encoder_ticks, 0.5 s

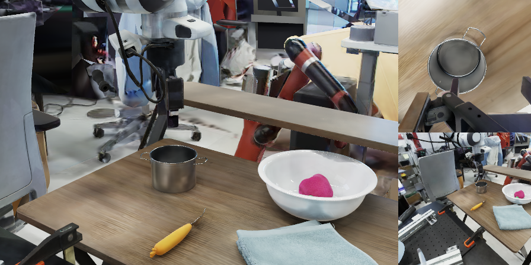R joints 35 50 -20 -81 18 127 46, 684 239 124, 0 -1 -100, 59 81 -1, 78. Camera -37 -376 459, 75 56 -36, 60 -80 0
2446,2614,1815,1126,2254,3497,2575,78

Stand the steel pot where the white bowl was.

2437,2679,1816,1164,2284,3521,2620,42
